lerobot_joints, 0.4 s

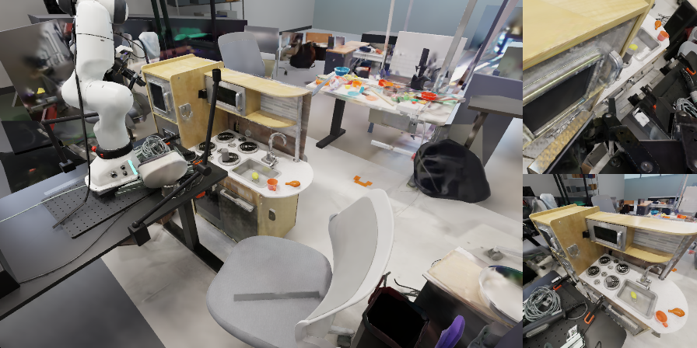R joints 28 23 43 -111 -50 86 -55, 342 373 411, 42 -65 -63, -64 -71 30, 50. Camera -317 -1081 903, 60 54 -60, 67 -74 1
{"j1.pos": 28.1, "j2.pos": 23.0, "j3.pos": 42.8, "j4.pos": -111.4, "j5.pos": -50.4, "j6.pos": 86.5, "j7.pos": -55.3, "grip.pos": 57}

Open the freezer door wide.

{"j1.pos": 21.3, "j2.pos": 19.6, "j3.pos": 43.3, "j4.pos": -124.0, "j5.pos": -59.2, "j6.pos": 98.6, "j7.pos": -72.1, "grip.pos": 57}
